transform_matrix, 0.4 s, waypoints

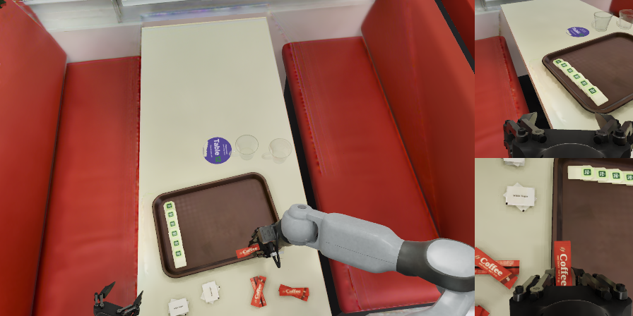R 432 -21 77, 3 39 -92, 93 32 17, 25. L 293 337 125, 79 -20 -59, -25 -97 -1, 89. Camera 61 -6 1308, 50 3 -87, 4 -100 -1
right matrix: -0.362 0.931 0.031 0.432 0.863 0.323 0.388 -0.021 0.351 0.167 -0.921 0.077; gripper: 0.025
left matrix: 0.565 -0.252 0.786 0.293 -0.152 -0.968 -0.201 0.337 0.811 -0.005 -0.585 0.125; gripper: 0.089

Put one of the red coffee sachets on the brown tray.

right matrix: -0.367 0.924 0.107 0.492 0.861 0.294 0.414 0.057 0.352 0.244 -0.904 0.064; gripper: 0.000
